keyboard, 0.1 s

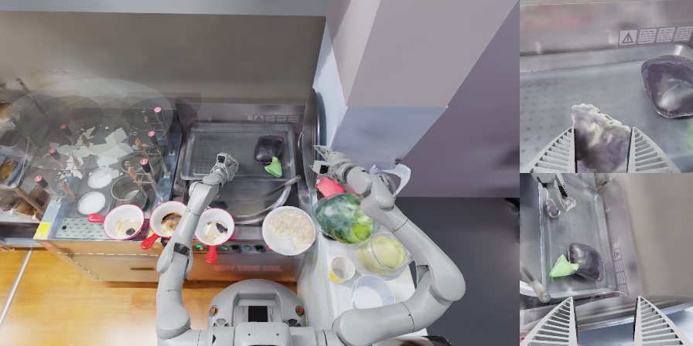R 240 998 780, -33 57 75, 13 -76 63, 70. L -123 1259 937, 15 59 79, 98 0 -18, 61. Camera 1429, 2 82 57, 100 -2 0

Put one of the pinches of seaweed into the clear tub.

L> d14 r3 s2 e1 x2
